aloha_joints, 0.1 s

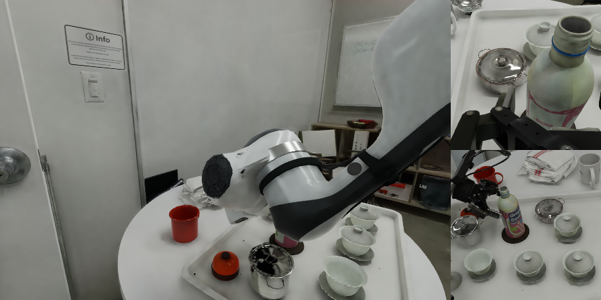R joints 38 65 -19 -74 -35 103 -45, 635 78 129, -2 -86 -51, -100 1 1, 85. Camera 425 611 435, 61 -75 -26, -77 -64 2
[0.666, 1.139, -0.340, -1.284, -0.605, 1.800, -0.781, 0.99]

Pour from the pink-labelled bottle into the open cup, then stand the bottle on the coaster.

[0.650, 1.123, -0.344, -1.351, -0.621, 1.878, -0.766, 1.00]
